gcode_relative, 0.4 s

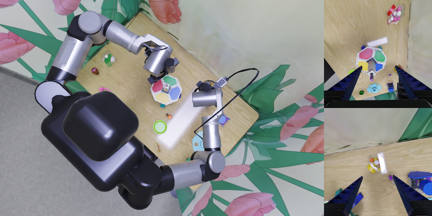R 507 -187 107, 44 3 -90, -10 -99 -8, 92. L 391 42 213, 14 3 -99, 98 -18 13, 102. Camera 157 -153 1235, 9 8 -99, 68 -73 0

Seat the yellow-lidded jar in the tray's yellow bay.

T1 G91 G1 X23.2 Y5.4 Z-23.0 A-4.2 B-3.6 C-1.8 S93.1
T2 G91 G1 X11.9 Y16.1 Z-10.1 A2.1 B-2.7 C-11.6 S103.2
